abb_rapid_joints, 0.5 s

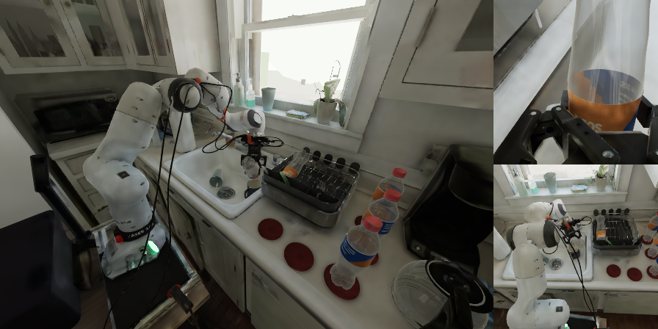R joints 11 37 -10 -90 -18 90 -25, 533 -73 33, -54 -43 -72, -57 82 -5, 66. Camera 0 -594 563, 58 61 -54, 73 -69 0
MoveAbsJ [11.4,37.3,-9.7,-90.0,-18.4,89.8,-24.9], vmax, fine, tool0;
g_MoveTo 65.6;

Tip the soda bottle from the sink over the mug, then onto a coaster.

MoveAbsJ [11.4,37.9,-9.6,-89.2,-18.1,87.7,-25.1], vmax, fine, tool0;
g_MoveTo 26.1;
